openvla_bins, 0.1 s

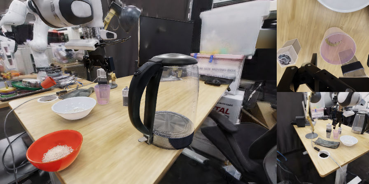R -172 -59 623, 3 90 43, -91 -16 39, 88. Camera 268, 2 -95 -32

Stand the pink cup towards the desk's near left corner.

128 138 133 128 128 128 254
